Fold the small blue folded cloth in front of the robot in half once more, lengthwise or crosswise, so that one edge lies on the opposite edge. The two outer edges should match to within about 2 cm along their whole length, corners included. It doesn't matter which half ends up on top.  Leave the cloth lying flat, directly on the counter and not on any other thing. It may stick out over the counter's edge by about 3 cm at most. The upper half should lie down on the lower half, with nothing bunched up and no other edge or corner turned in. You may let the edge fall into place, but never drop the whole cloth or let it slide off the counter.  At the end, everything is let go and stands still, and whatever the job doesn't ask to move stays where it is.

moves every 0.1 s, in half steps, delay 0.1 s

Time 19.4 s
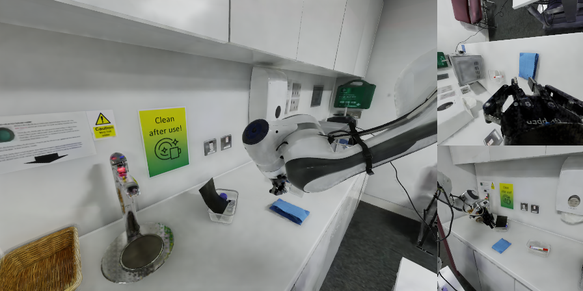C518 R563585385549572549449569449036e631494304

hold
hold
hold
hold
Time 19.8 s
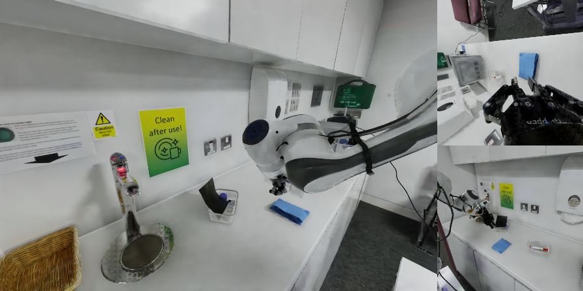C518 R564585385549572549449569449036e631494304

hold
hold
hold
hold
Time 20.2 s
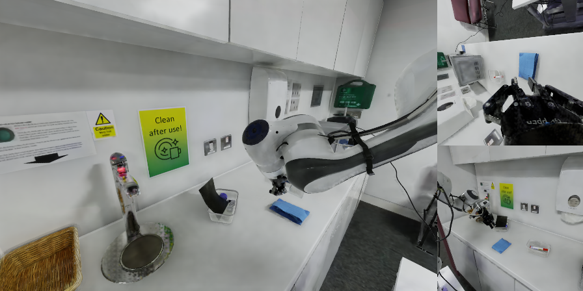C518 R563585385549572549449569449036e631494304

hold
hold
hold
hold
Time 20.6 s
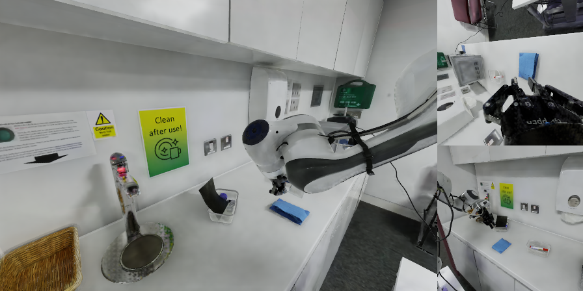C518 R563585385549572549449569449036e631494304

done
